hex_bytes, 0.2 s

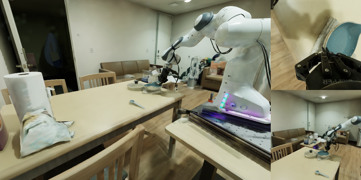R 257 348 1167, -38 88 -28, -82 -46 -34, 5. Camera 406, 0 33 94, 100 0 0

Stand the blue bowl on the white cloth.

8008008008078027FEFFF
